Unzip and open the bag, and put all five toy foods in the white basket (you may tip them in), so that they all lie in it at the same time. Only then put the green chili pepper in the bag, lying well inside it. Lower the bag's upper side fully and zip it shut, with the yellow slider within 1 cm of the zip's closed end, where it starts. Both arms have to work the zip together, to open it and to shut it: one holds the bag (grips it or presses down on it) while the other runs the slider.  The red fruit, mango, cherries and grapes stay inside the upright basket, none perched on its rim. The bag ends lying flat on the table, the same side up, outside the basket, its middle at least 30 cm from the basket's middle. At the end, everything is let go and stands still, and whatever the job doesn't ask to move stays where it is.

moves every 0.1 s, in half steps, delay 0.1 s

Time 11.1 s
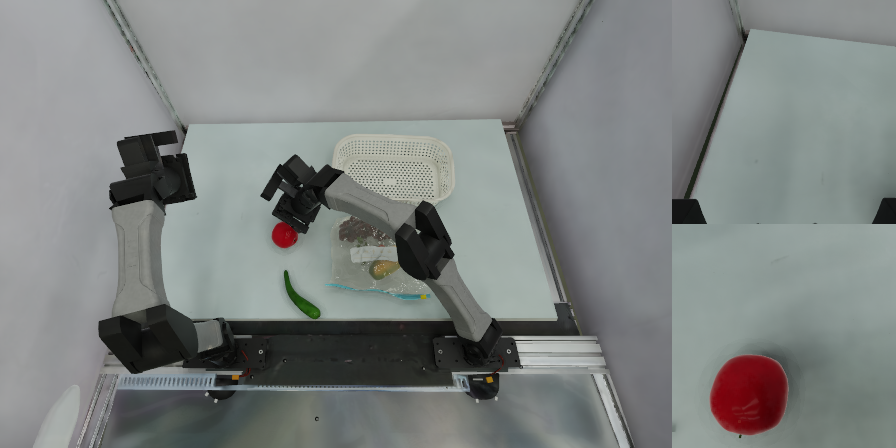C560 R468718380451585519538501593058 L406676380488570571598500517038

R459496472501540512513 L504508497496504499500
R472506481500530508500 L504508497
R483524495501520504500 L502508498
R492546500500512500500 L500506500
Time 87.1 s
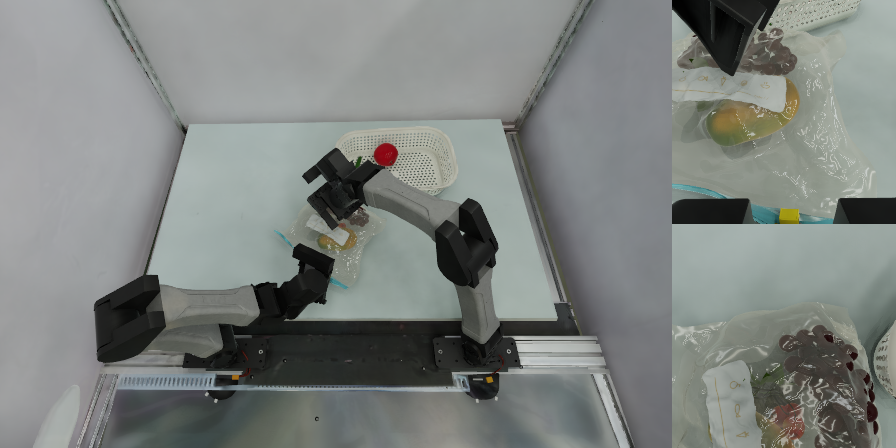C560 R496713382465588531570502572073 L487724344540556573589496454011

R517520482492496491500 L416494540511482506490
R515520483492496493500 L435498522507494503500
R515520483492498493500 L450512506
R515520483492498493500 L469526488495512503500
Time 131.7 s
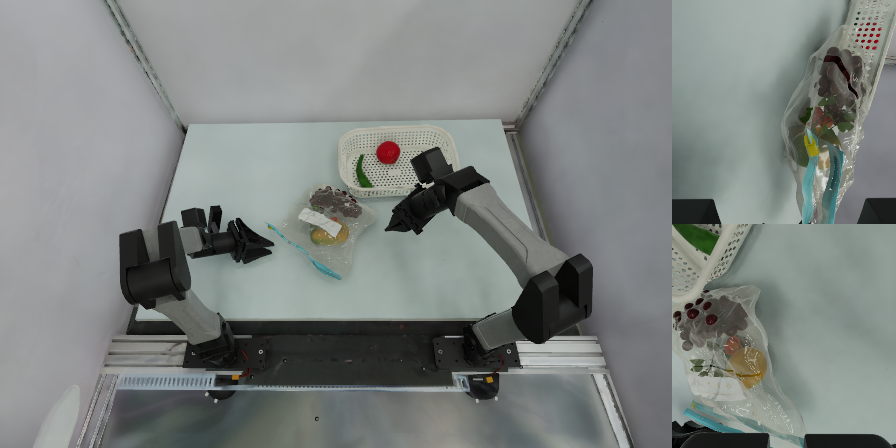C560 R526694363461588526562546436000 L451723365580543541532410531021

L517470494500478482492
L518476500499482484491
L517478503499488488495
L512482508496490491500
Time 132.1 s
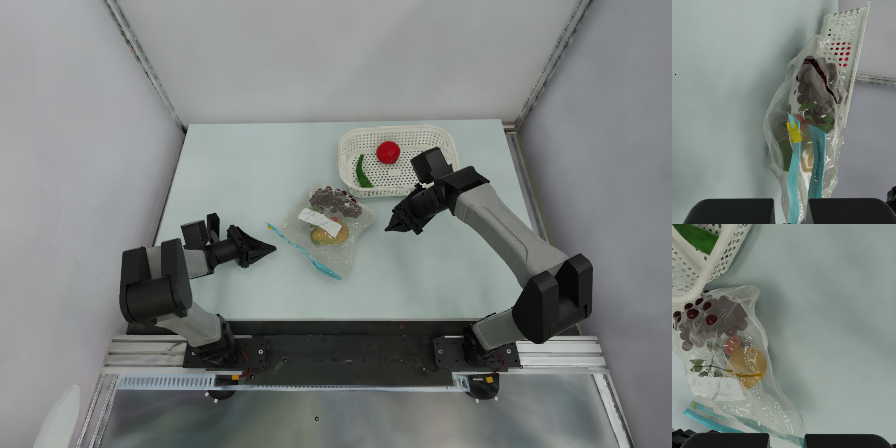C560 R526694363461588526562546436000 L454721364578535552524407528000

L509484514497492495500
L508484517
L502488512
L500490508
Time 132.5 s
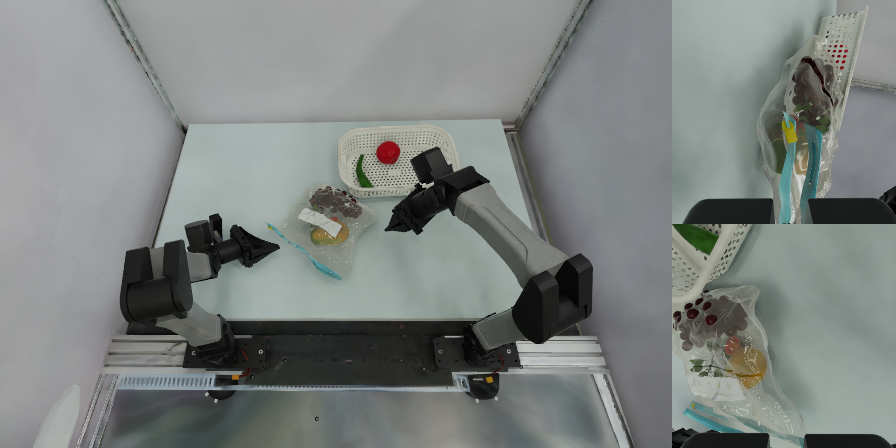C560 R526694363461588526562546436000 L456720365577535553520407531000

L498490509
L498490509
L499490506
L499492504
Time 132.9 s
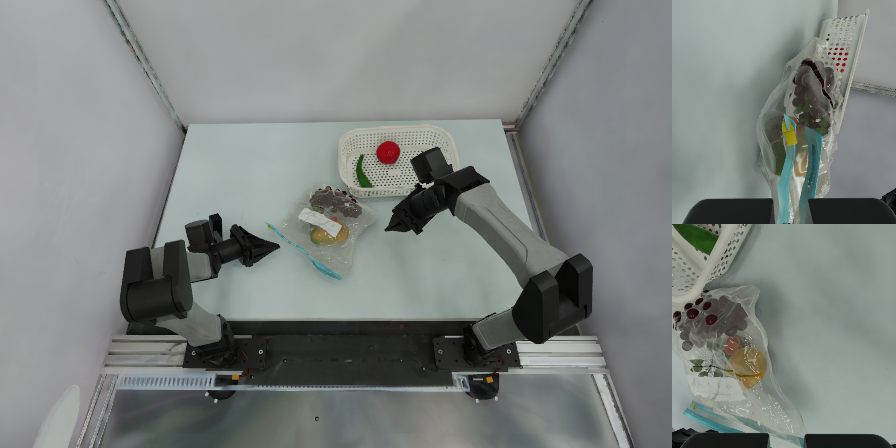C560 R526694363461588526562546436000 L456720365577535554520407531000

L499492504
L498494502
L498494502
L500496502
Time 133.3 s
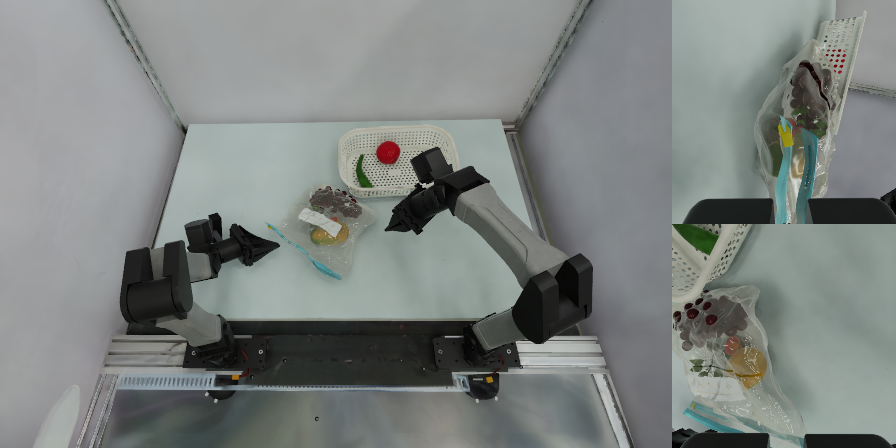C560 R526694363461588526562546436000 L456719366577534554520407531000

hold
hold
hold
hold
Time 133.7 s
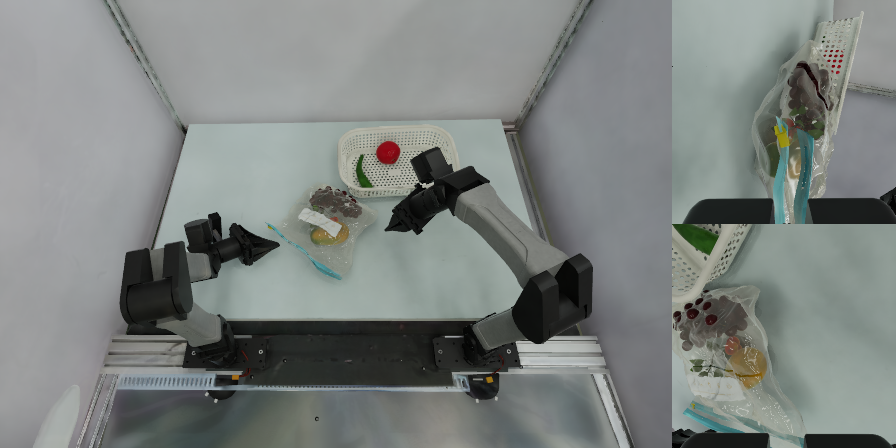C560 R526694363461588526562546436000 L456719366577534554520407530000

L505502505
L510504510
L515508511
L517514513494498499500
L518516517491498498500
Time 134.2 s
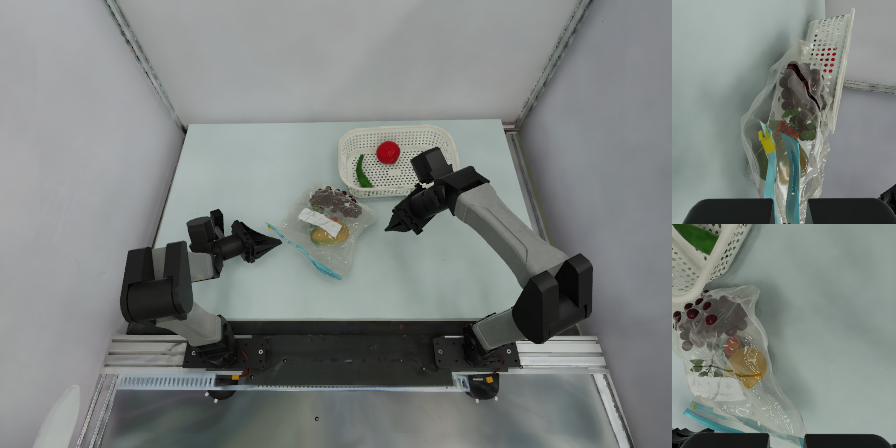C560 R526694363461588526562546436000 L458718368577532555521406526000

L519516521491498498500
L518514525491496498500
L516508527492496500500
L512504528494496499500
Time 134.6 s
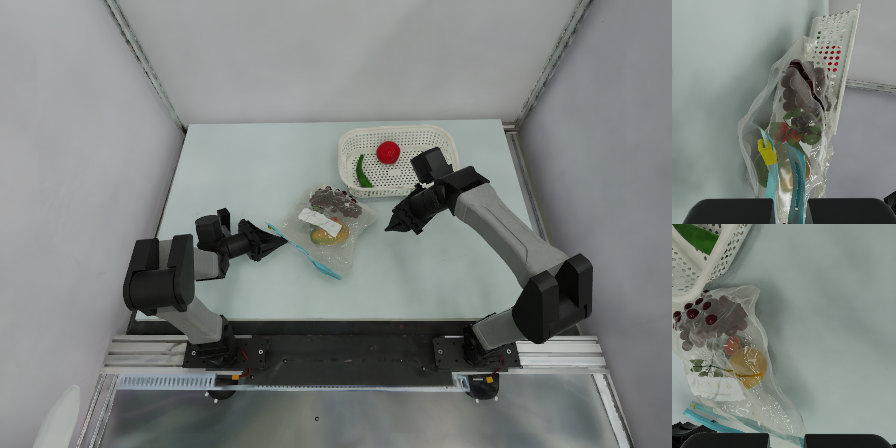C560 R526694363461588526562546436000 L462720369577533554521406528000

L505502525
L505504523
L507504523
L510504527
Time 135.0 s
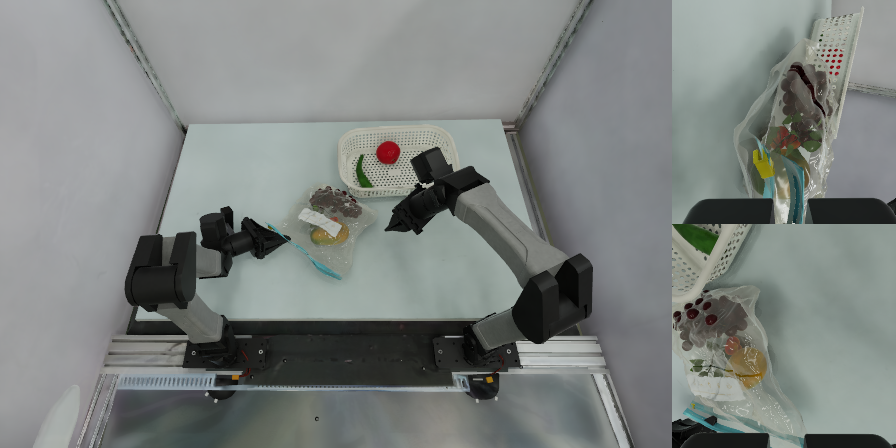C560 R526694363461588526562546436000 L463720371577534554520406529000

L510502527
L505504522
L502502518
L499502516
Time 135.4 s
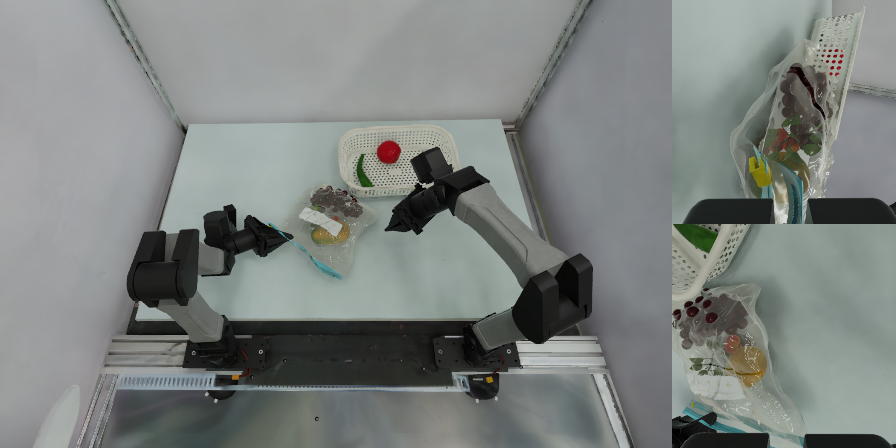C560 R526694363461588526562546436000 L465720372577534554520407529000

L499502516
L499502516
L499502516
L499502513
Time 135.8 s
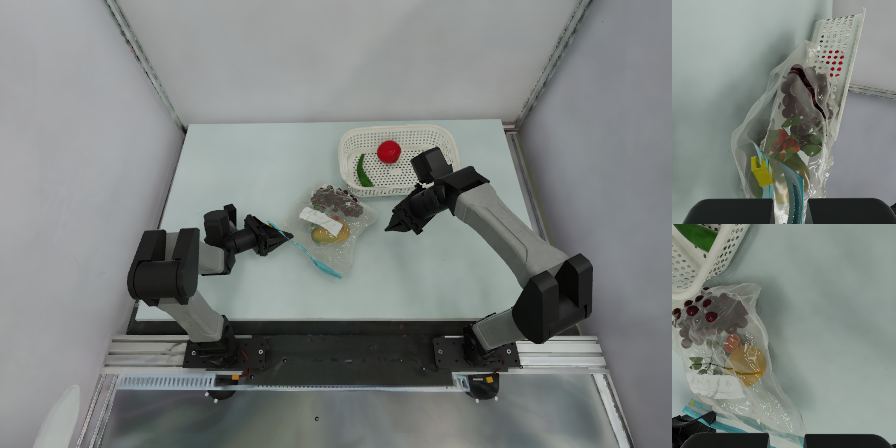C560 R526694363461588526562546436000 L465720373577534554520407530000

L499502506
hold
hold
hold
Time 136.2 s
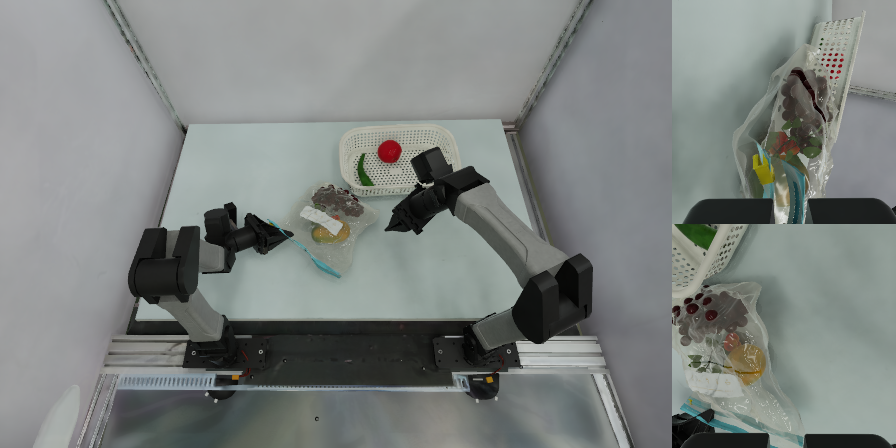C560 R526694363461588526562546436000 L464720374577534555520407530000

L500488500
L500474498
L502456500
L503438504
L510424510508502500500
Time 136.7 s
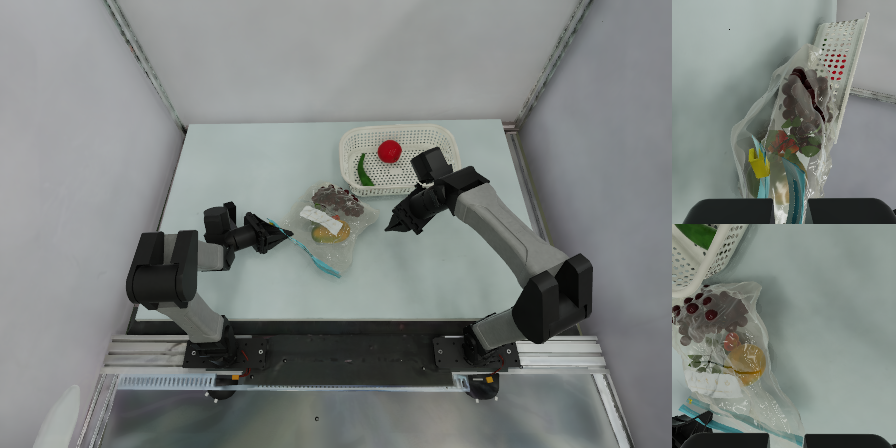C560 R526694363461588526562546436000 L465717374576536554520408533000

L513418516508502498500
L521414524508502498500
L527416529
L530418535
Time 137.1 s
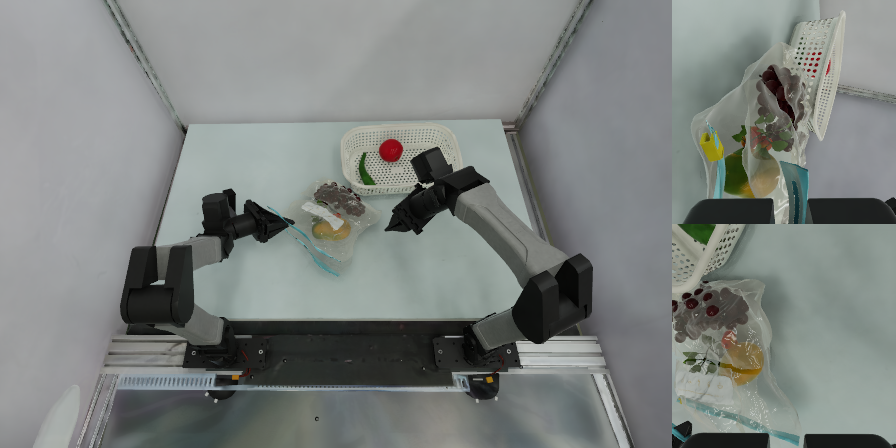C560 R526694363461588526562546436000 L467707378577536554521407531000

L527422539
L523432540
L520442539
L513466522
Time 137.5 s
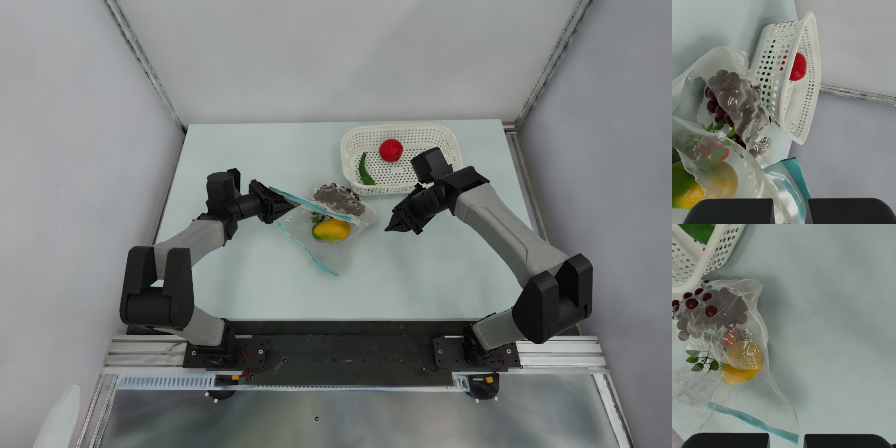C560 R526694363461588526562546436000 L472694386577533555521406528000

L504490509
L500506498494498499500
L499508496494500499500
L499504494
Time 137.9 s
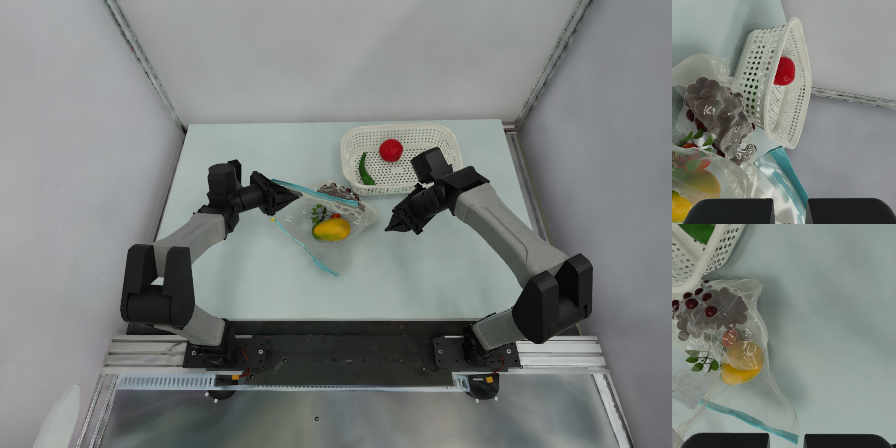C560 R526694363461588526562546436000 L473692388576533556521406528000

L501504494
L501502494
L499500496
L499500496
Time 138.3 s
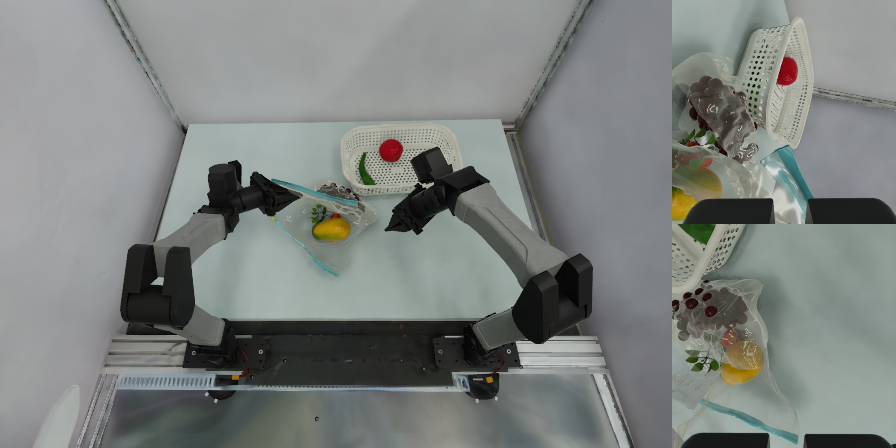C560 R526694363461588526562546436000 L473693388576534555521407530000

hold
hold
hold
L483502477
L465506458
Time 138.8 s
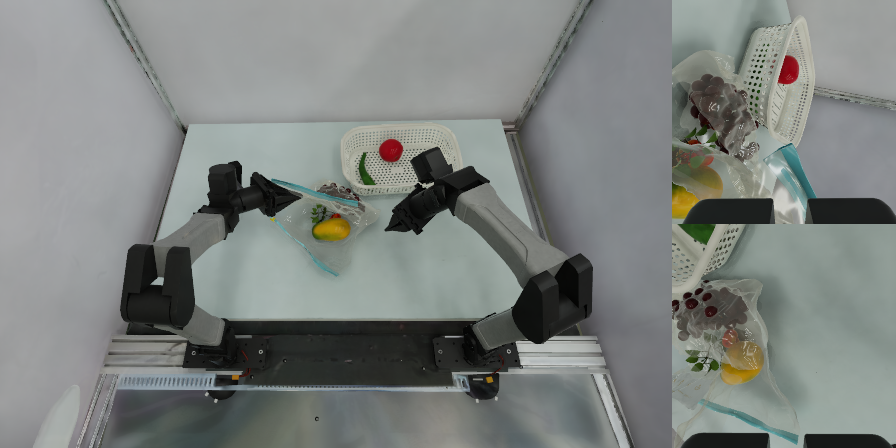C560 R526694363461588526562546436000 L473693387576534554520407530000

L448520437496506501514
L438532427495512503508
L433552426491522504518
L433566424489532506508
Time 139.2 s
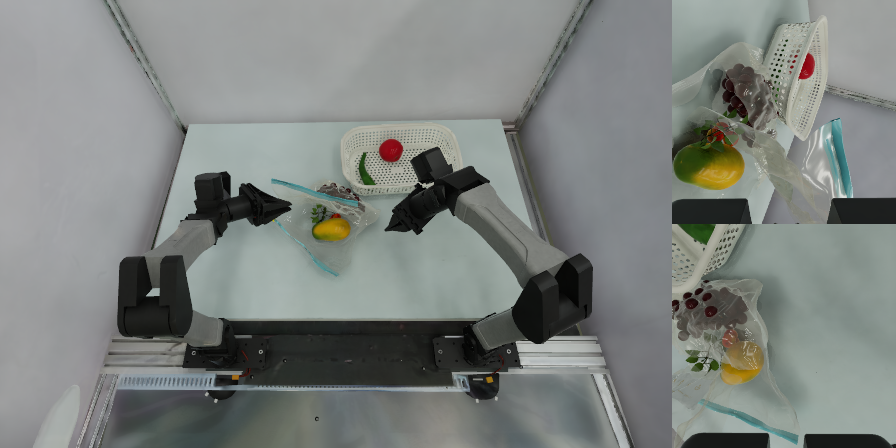C560 R526694363461588526562546436000 L463698378577540549520411541011

L445576444489540506524
L456578477497546507513
L480584521504550507526
L495594546502552510517
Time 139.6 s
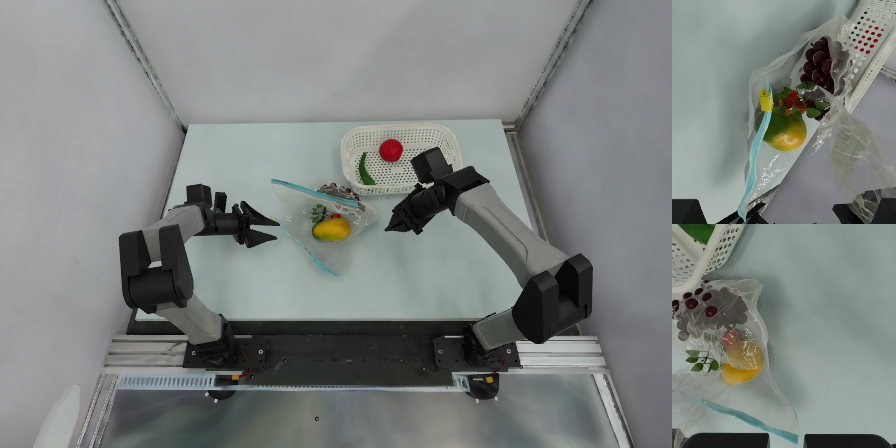C560 R526694363461588526562546436000 L456711371585548522528424558045

L500568539510538508509
L504540518518524508500
L498512502518512506500
L498506500511506506500
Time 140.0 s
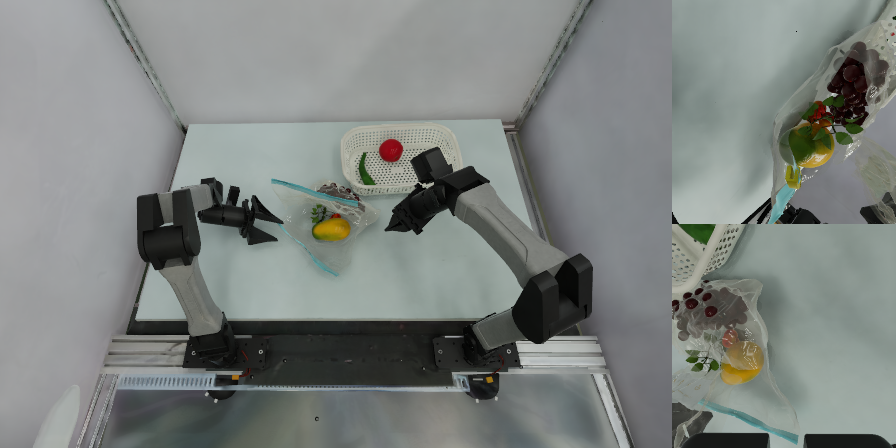C560 R526694363461588526562546436000 L456719376587549511536423553054

L498506500507506505500
L498506498505504505500
L500506500505504505500
L500506500
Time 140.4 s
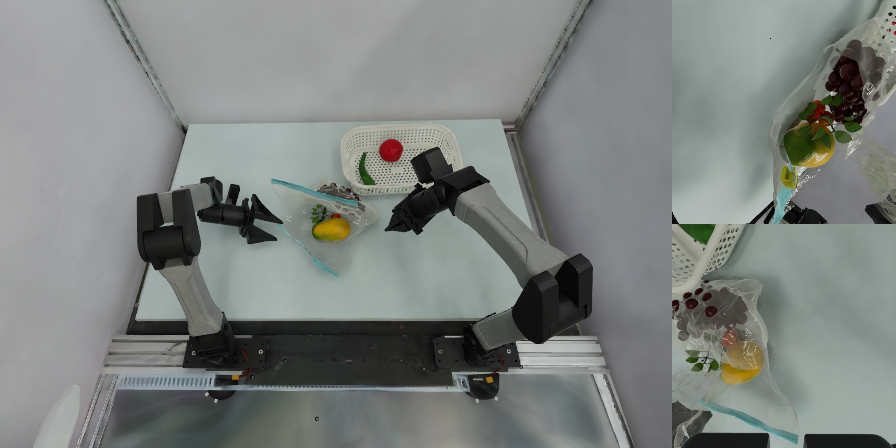C560 R526694363461588526562546436000 L456720376586550511539422550054

hold
hold
hold
hold
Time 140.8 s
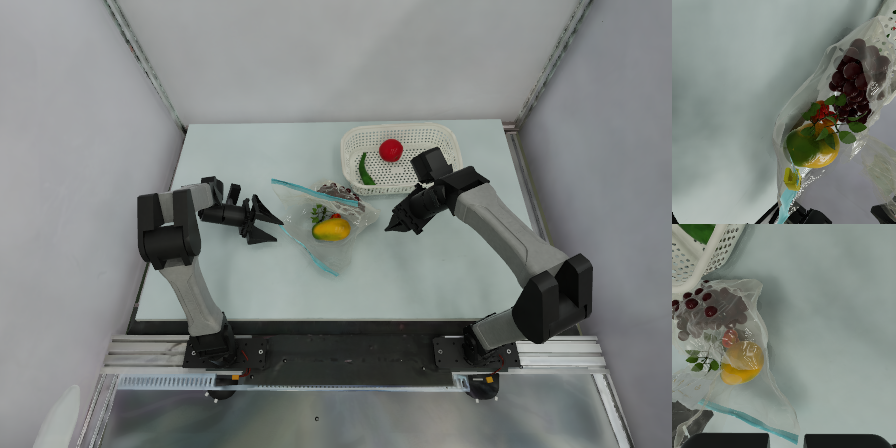C560 R526694363461588526562546436000 L456720376586551510540422549054

R522512534500518498514 L513506505
R542522571499536494509 L525512511
R558530602498552492515 L537518511
R567532613498558490500 L539524502491498498500
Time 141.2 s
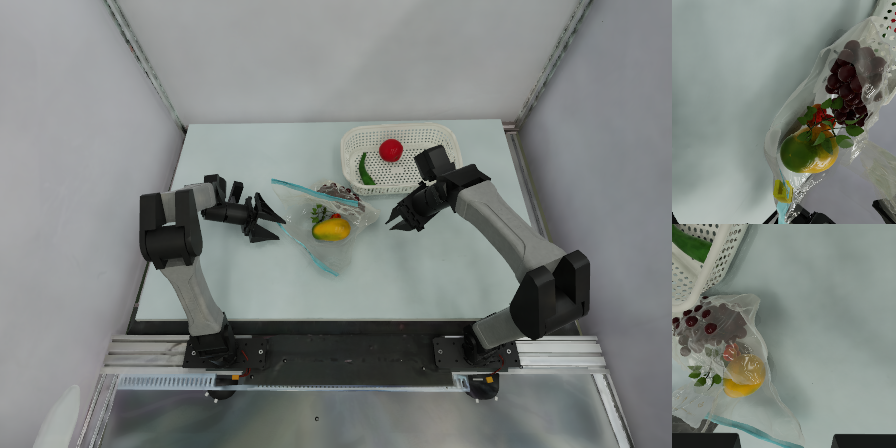C560 R530697370466590529554544428010 L459721378585551511542420543054

R567526615500560490514 L536528495485496497500
R567524617500562490507 L532532485481494498500
R568524619502562489513 L527532482481494498500
R570526618502564489508 L525530482483494497500
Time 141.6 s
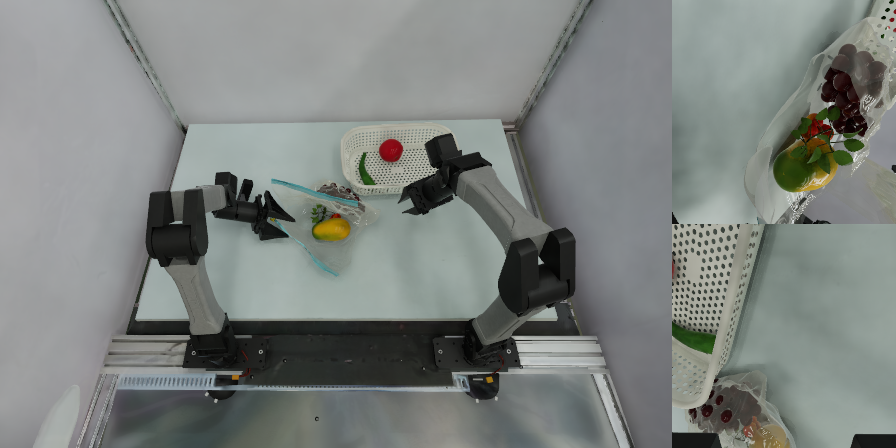C560 R539702385478591534536540416026 L464723380586550512542420542054

R572526618499564488513 L515524483483496497500
R574526617499566488508 L508520482484496499500
R556516580502548491506 L503516483485496499500
R537508539501530494500 L501514484487496499500
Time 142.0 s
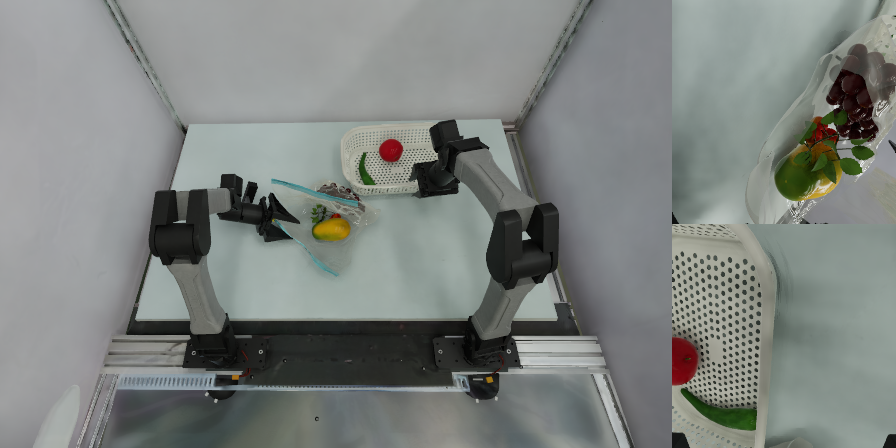C560 R548707403494593537511538408041 L466725380586550511541420545054

R520498516502516498500 L503514483489498498500
R513496512504510497500 L501514484489498498500
R512500510502506498500 L501512487492498500500
R512500508 L501506494
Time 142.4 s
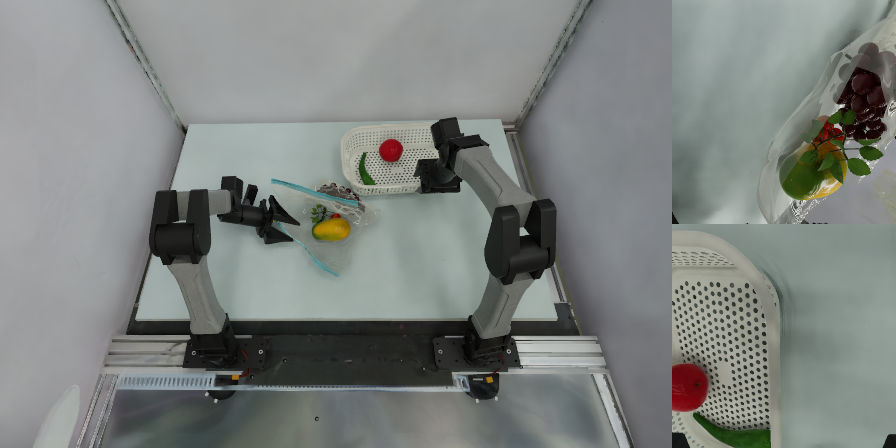C560 R551707406498592538504538408041 L466726378586551510540422548054

R509500506
R507500505
R503500504
hold
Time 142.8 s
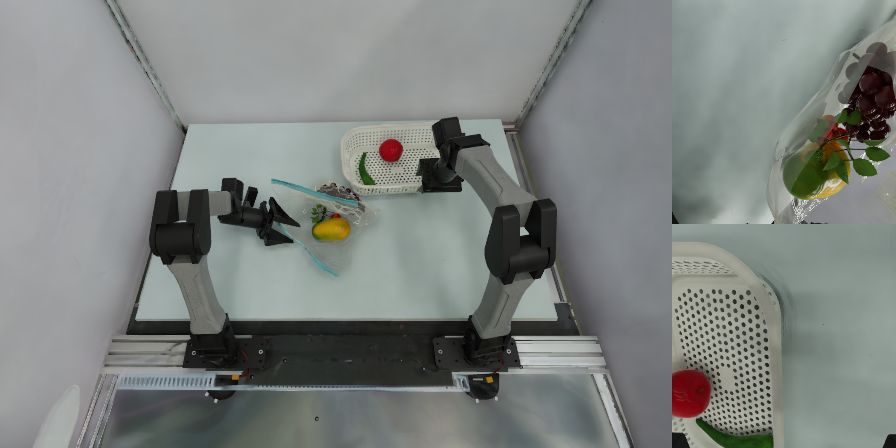C560 R552707406500592538503538408041 L466727378586551510540423549054

hold
hold
hold
L500500500500500500460
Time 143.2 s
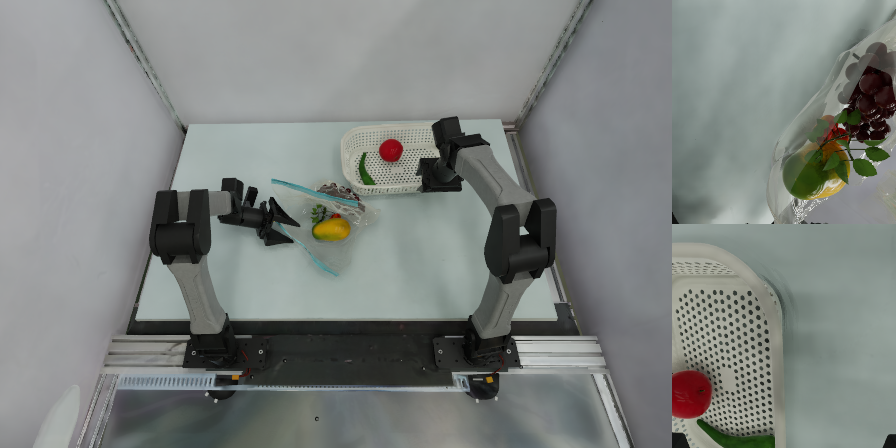C560 R552707407500592538503538408041 L466727378586551510540423549054

L500500500500500500460
L500500500500500500461
L500502498502500500470
L500502498502500500470
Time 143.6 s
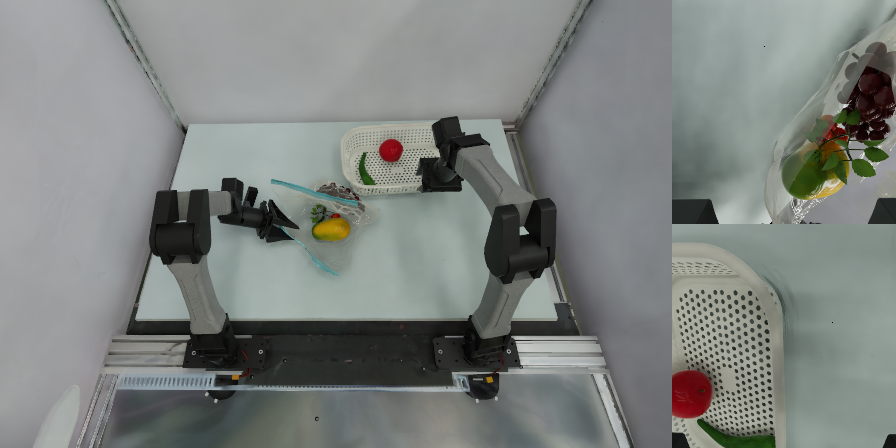C560 R552707407500592539503539408041 L466726378586550510540423550031

L500502498500500500470
hold
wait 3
R500518510496500501500 L494498491
R502536520494498499500 L490494484
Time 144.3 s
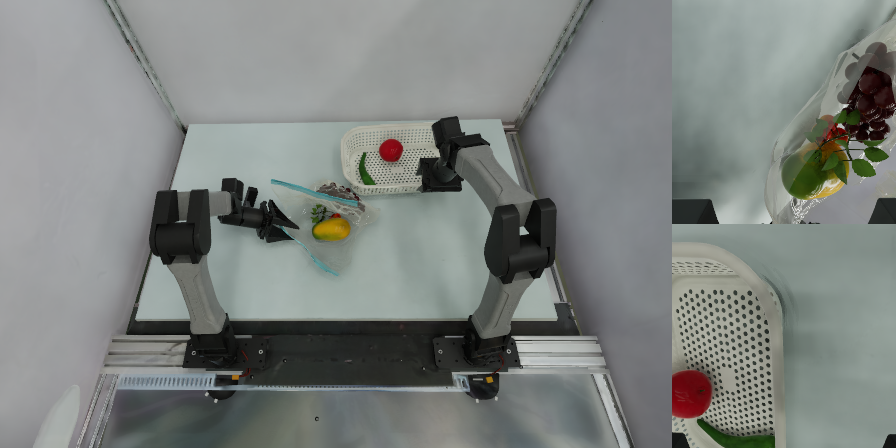C560 R552707407500592538503538408041 L466727378586550510539423550031

R503550526492498500496 L483494469
R502554528492496500500 L477494458
R499544527 L471494451505502503490
R497534523 L465494450507502505490
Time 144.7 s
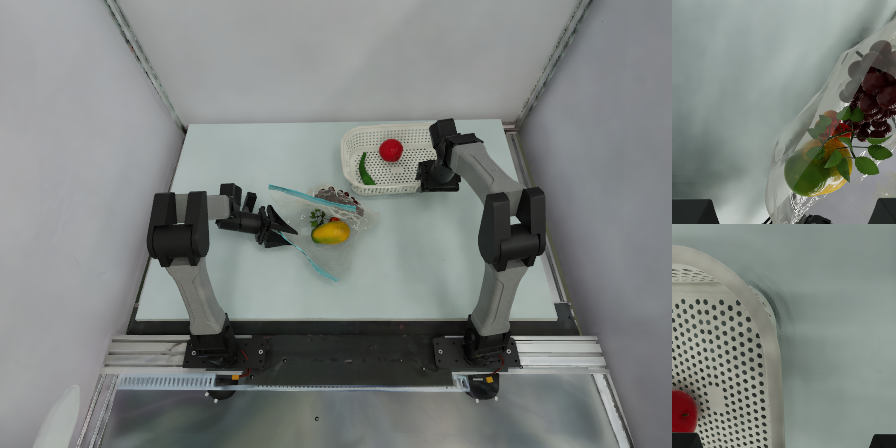C560 R553716410501594533503533406035 L465727372587549508538423551031

R495530517 L463492451509502504490
R495534513 L463492453511502506490
R497530505 L463492453511502504490
R497522496 L464492454513502503490
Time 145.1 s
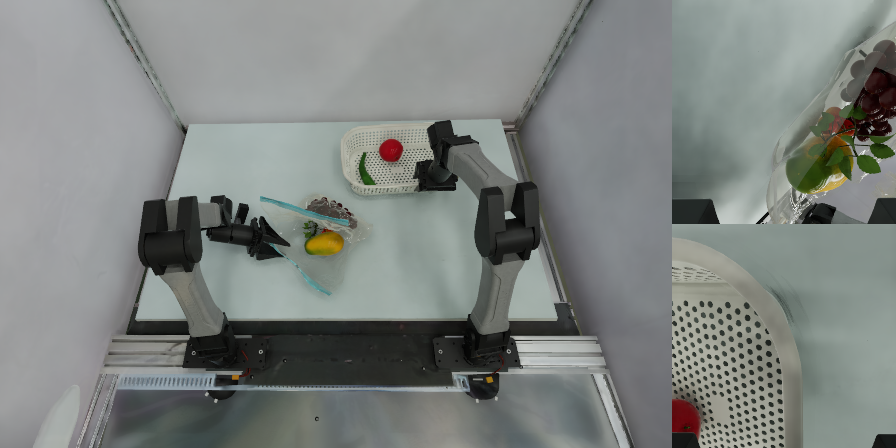C560 R553721415501594535503535406036 L460726362587549507538425553031

R498514492496496503485 L474492473513502503490
R498512492498496502485 L484492491515502503490
R496512493498496502494 L492492502513502503490
R496512491496498501507 L492492502511502504490
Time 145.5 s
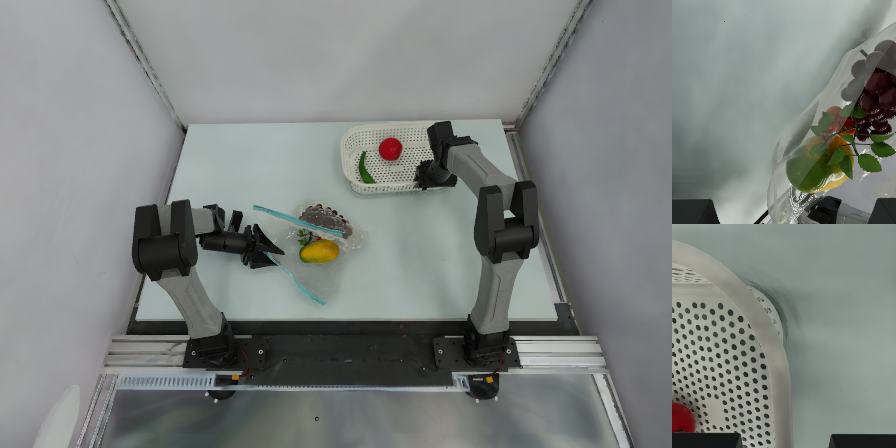C560 R553721415500593536504536407022 L458726358587549508538424552031

R497514486 L492490502509502504490
R498510490 L493492504509500504490
R500510490 L493492506509500504490
R499506494 L495494505
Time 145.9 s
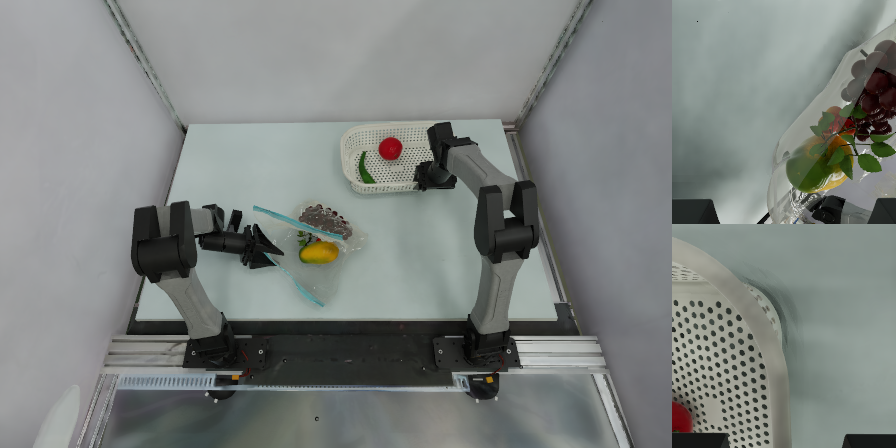C560 R553722414500594534504534406020 L457726358586550509540423549030

R499504496 L497494505
R500502498500500500488 L499496504
R500500498500500500488 L499496504
L501496504
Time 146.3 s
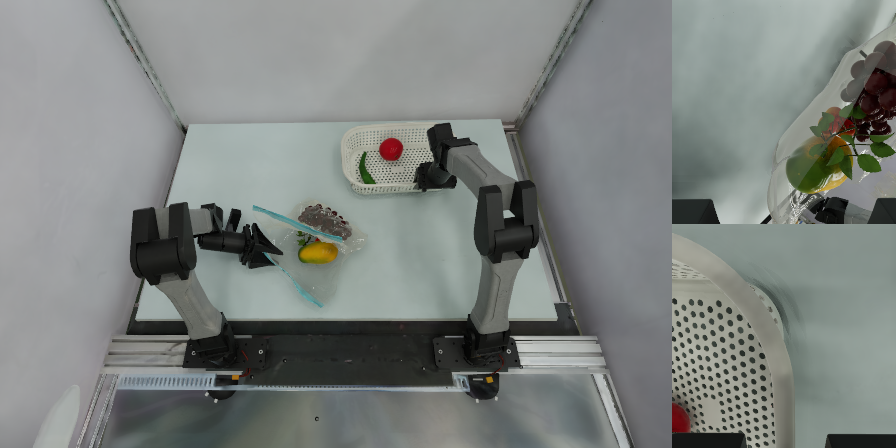C560 R552722414500594534504534406010 L457726358586551509541422548030

L501498504
L501496504
L500496502
R500502498500500500491 L501496504
R500500498500500500491 L501498504
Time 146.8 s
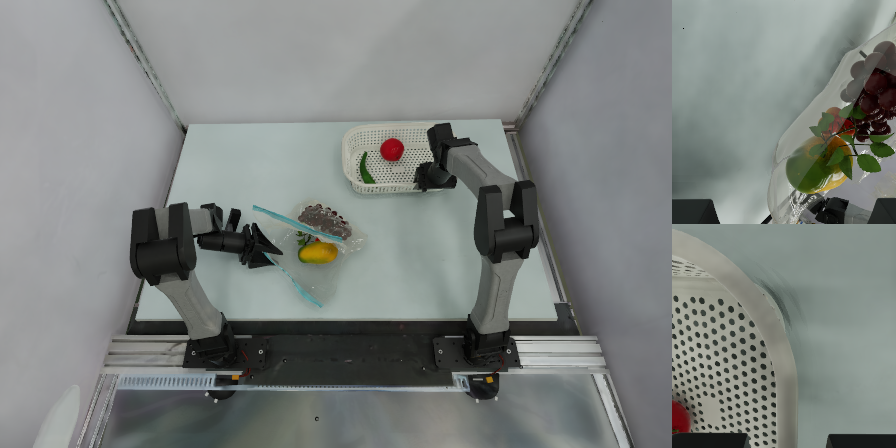C560 R552722414500594534504534406010 L457726358586551509541422548030

R500502498500500500491 L501498504
hold
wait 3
R494500491500502500491
R488500484500504500491
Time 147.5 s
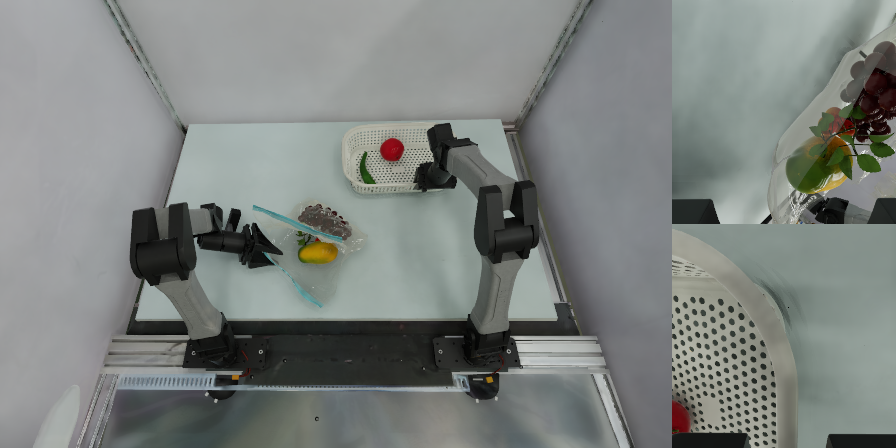C560 R553722414500594534504534406010 L457726358586551509541423548030

R485500477498508500491
R477500468498510500491
R468498464498510498491
R465498460498508498491
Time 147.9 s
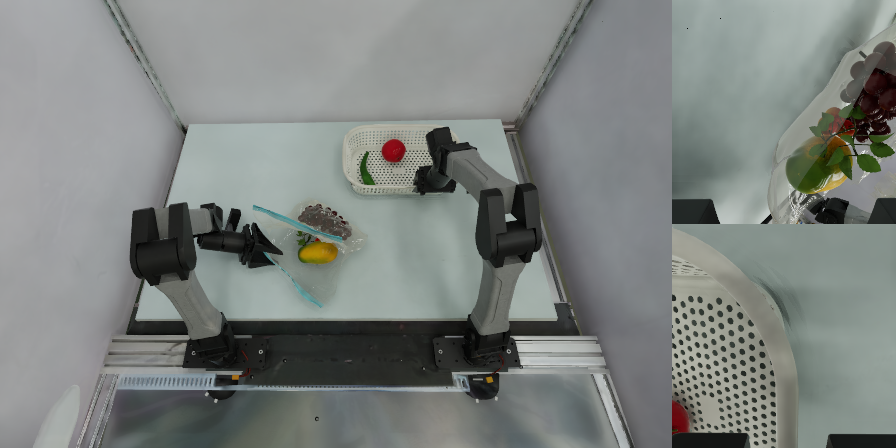C560 R551722410501594534499534406010 L457726358585551509541423548030

R466498464498506498491
R469498468500506498491
R474498475
R480498482
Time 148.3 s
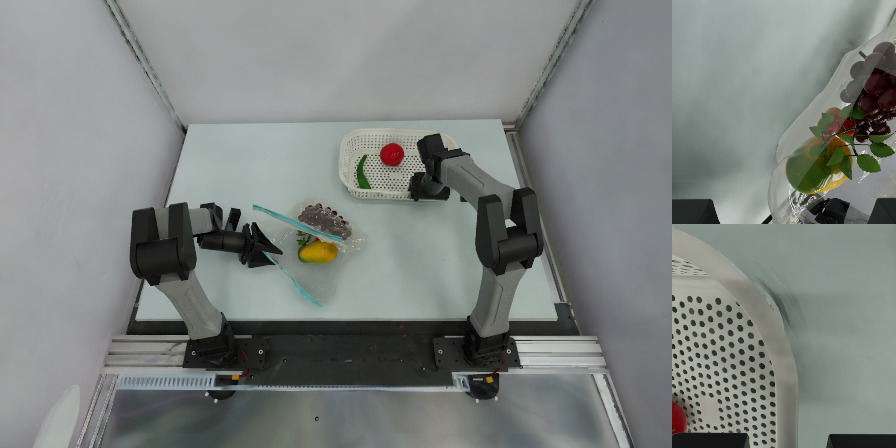C560 R547722406502594534495534406010 L457726358585551510541423548030

R482496483500500498491
R480496484500500498491
R477496480
R477496478500500498491
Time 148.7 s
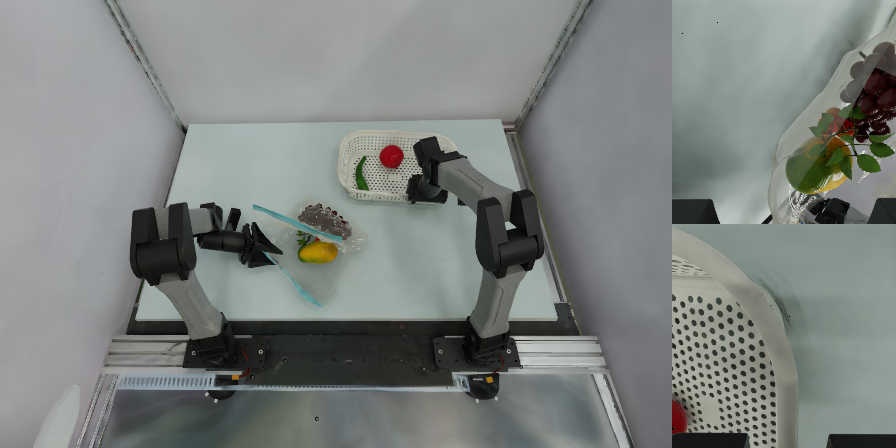C560 R546722404503594534493534406010 L457726358585551510541423548030

R479496480
R483496485
R485496489
R488496490
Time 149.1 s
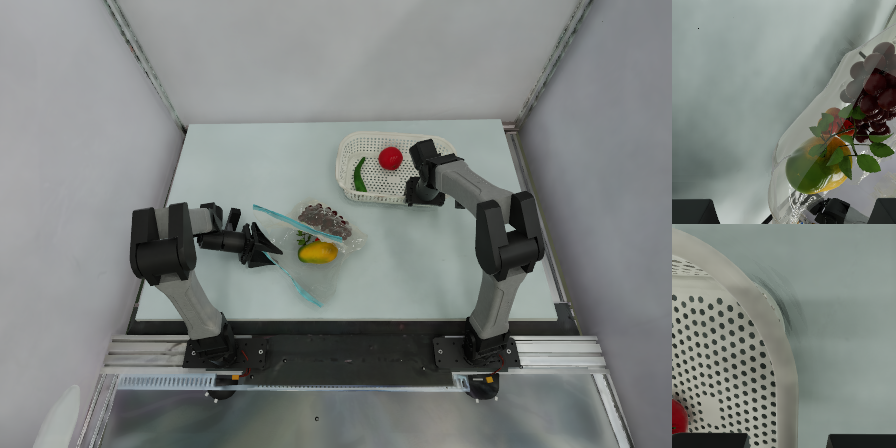C560 R545722403504594534491534406010 L457726358585551510541423548030

R488496490
R488496490
R488496490
R490496492
R493496495
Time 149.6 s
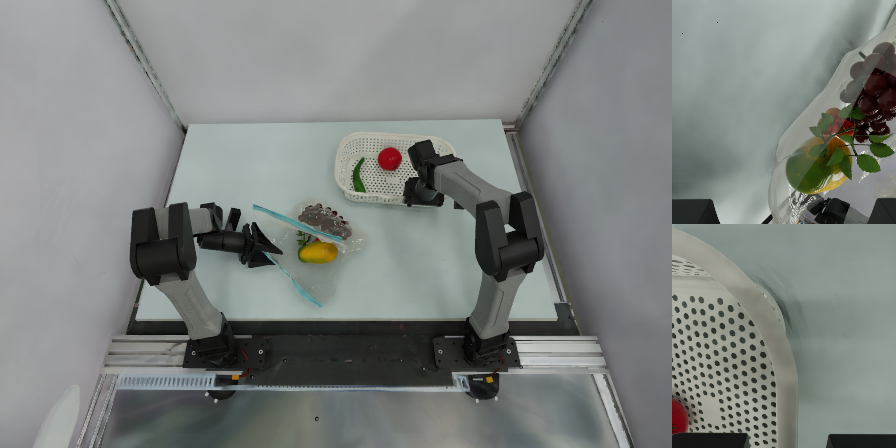C560 R543722402504594534492534406010 L457726358585551510541422548030

R498496498
R500496500
hold
hold
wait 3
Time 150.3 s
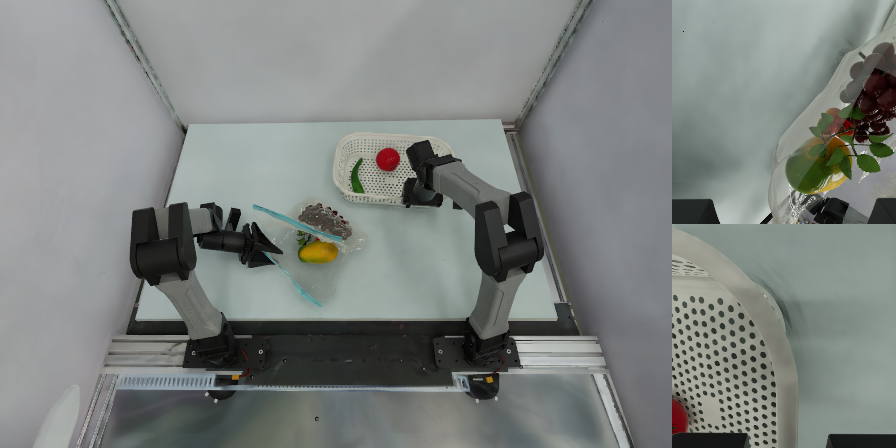C560 R543722402504594534493534406010 L457725358586551510541422548030

hold
hold
R500496502
hold
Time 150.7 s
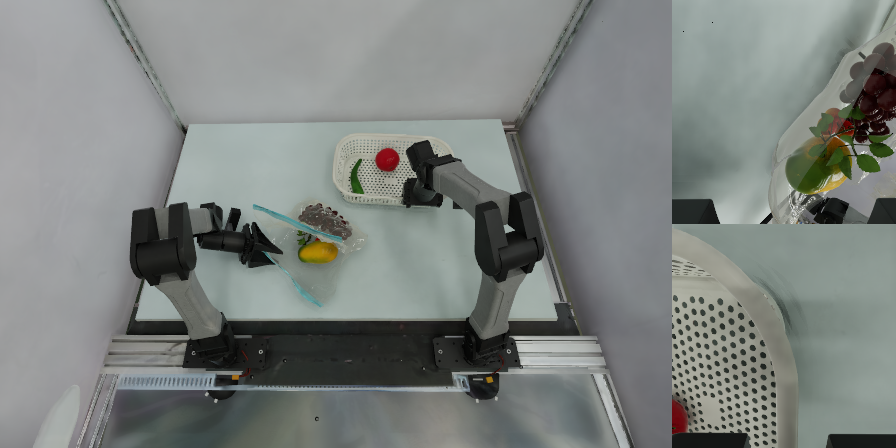C560 R543722402504594534493534406010 L457725358586551510541422548030

R500496502
R500496502
R500500502502502500514
R500502502502502500507
R500504500500502500525
R502498508502506502512
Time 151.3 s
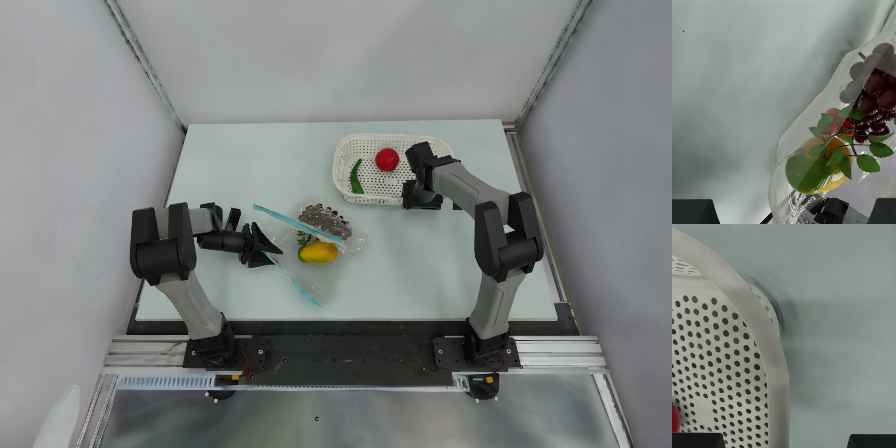C560 R543723400504595532496532405024 L457725358586551510541422548030

R502496512505506503510
R503494514505508503500
R503494514505508503500
R501492516505508503500
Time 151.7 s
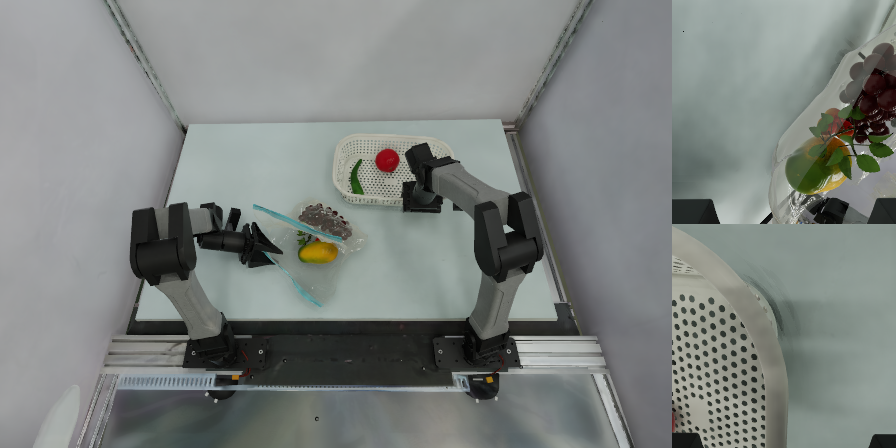C560 R543724399504595531496531405034 L457725358586551510541422548030

R501492516505508503500
R501492516505508503500 L500482498
R501492514505506503500 L500464498
R503472504 L498444502
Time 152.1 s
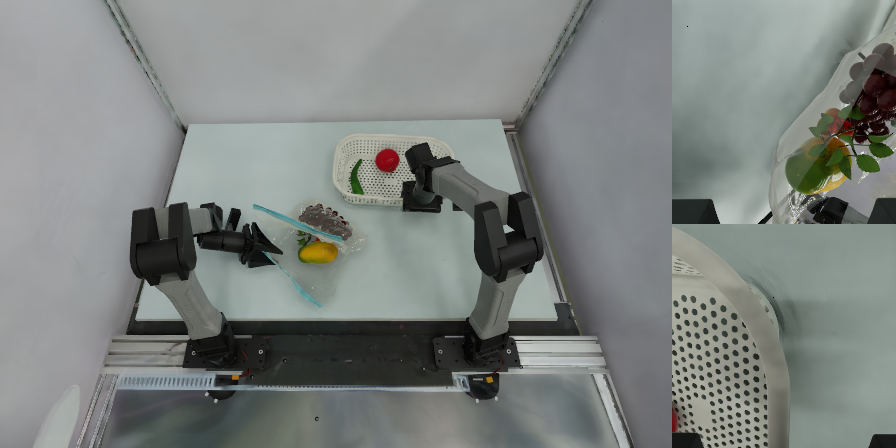C560 R543724400504595532494532406034 L457724357586550508540424551030

R501450496 L498428509507500503490
R499422486 L497416513507502505490
R496394491509500502500 L496412511506504507490
R481386475513488505500 L496414509506504509490
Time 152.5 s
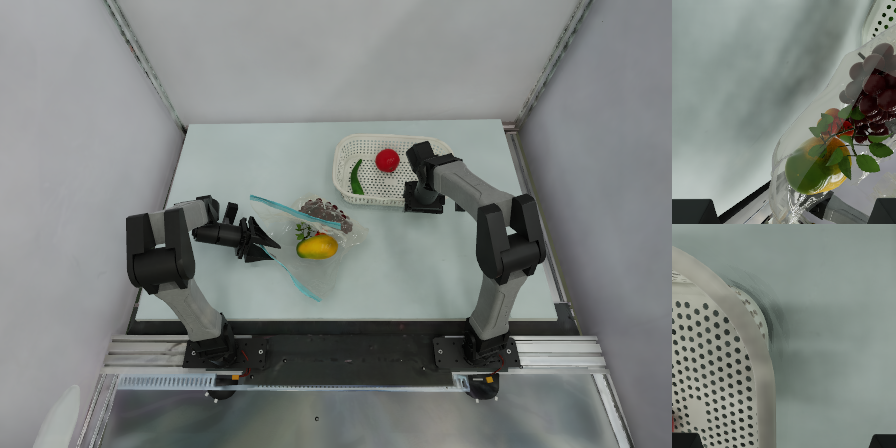C560 R544719397505596528493529404034 L457714358586550506540425554030

R467396460514476507500 L495414507506506511490
R448424429512454510489 L496416503505506513490
R436446407510436510489 L496416501505508513490
R429468384506422511489 L498446498508506511490
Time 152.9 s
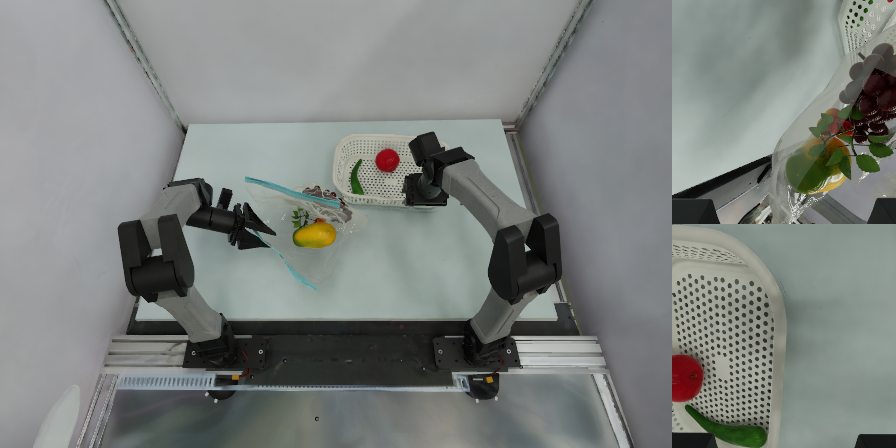C560 R538702389497592538506538408018 L456697359585552502542429557030

R425482377502416510500 L498474498512506510490
R425484377502414512489 L499494494508504509490
R425480377504412511500 L501496494508504507490
R427478374505412513488 L501494494508504507490
